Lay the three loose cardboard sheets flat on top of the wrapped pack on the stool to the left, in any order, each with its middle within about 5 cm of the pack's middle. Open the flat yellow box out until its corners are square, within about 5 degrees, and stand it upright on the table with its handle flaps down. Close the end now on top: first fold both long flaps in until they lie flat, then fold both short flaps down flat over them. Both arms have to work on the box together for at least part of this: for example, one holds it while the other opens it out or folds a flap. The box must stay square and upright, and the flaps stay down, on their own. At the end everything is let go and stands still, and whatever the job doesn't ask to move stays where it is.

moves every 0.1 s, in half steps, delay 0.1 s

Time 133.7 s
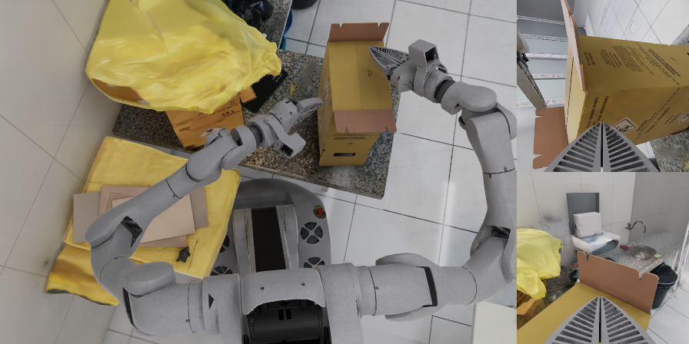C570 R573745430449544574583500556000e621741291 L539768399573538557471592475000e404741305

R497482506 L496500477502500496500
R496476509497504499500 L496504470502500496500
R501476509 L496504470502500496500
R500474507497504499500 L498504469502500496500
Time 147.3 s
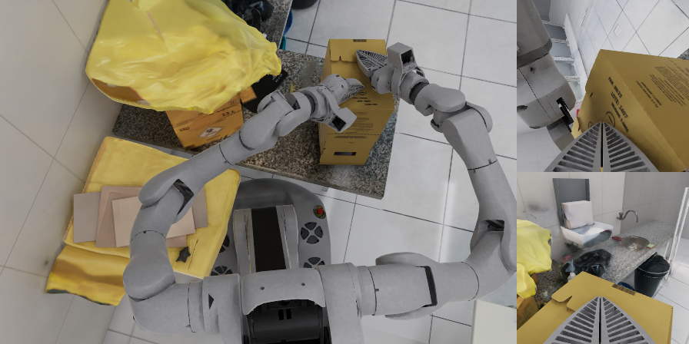C570 R566757434457549576587500549000e622739293 L566759407567554551459584466000e435734327

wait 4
R502468499 L497466495
R505436497 L495428491
R520420486502500499540 L483408475503498501540
R530426473501498497540 L473416458503500501540
R535448456497498499540 L463424450502500499540
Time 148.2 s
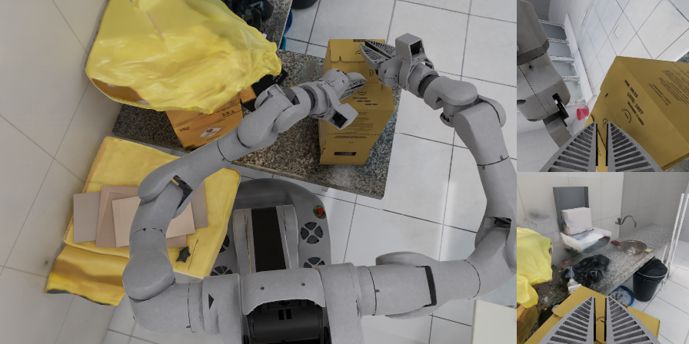C570 R570742432457548576587500549034e623735293 L563745401567554551458584466034e433730329

R541458451497500499540e511488480 L460430447500500500540e457462507
R538466447497498499540 L462434443500500500540e457450509
R540468449497498499540 L454428450503498501540
R528482465496500498540 L471454471503498501540
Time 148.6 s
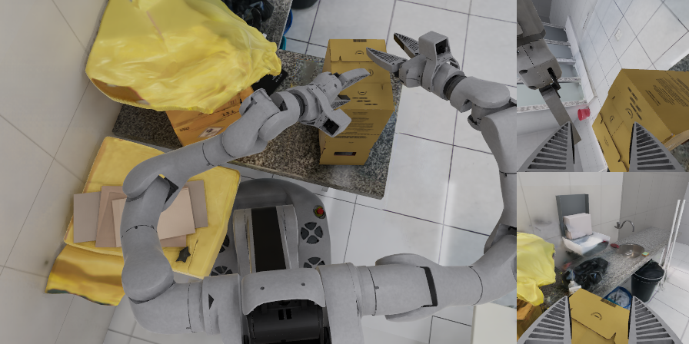C570 R579731423456548576587500550090e626732290 L555732390566554551458584465089e427725330

R512498481495500499530 L492482491502500499531
R505496488497500499514 L498498501500500500515e478460506
R506490490 Le475448508
R504492491e508488486 L490488511
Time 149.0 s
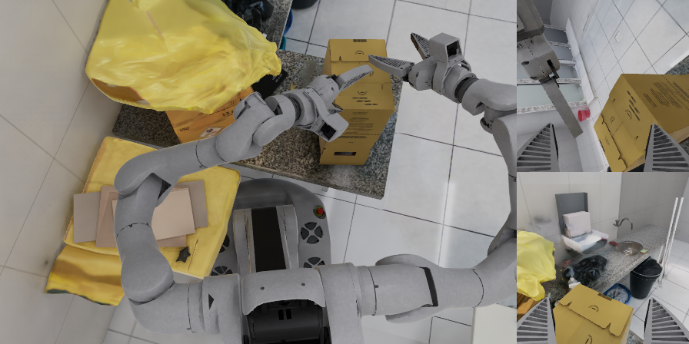C570 R581730420457549576587500549119e627731289 L554731388567555551458584465119e424720330

R503494489e508488486 L496490505
R505496492 Le484462505
R503496494 Le478448506
R503494494 L492494510
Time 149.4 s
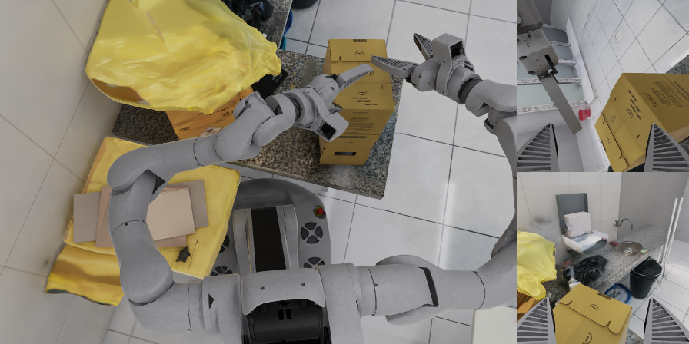C570 R582729419457549576587500550119e628729287 L554730389567554551458584466119e422715331

R505496492 L498500504
R505496492 L499504498
R506496494 L499504498e483456503
R506496494e506490490 Le483452503
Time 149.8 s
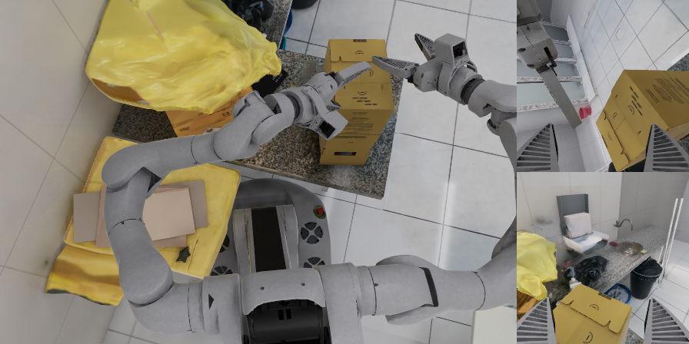C570 R582728418456549575587500550119e628729287 L555731388567555550458584465119e420711331

R506496494e506490487 L493492509
R501498495
R502496496 L501504497
R502492496 L502504499e491470501
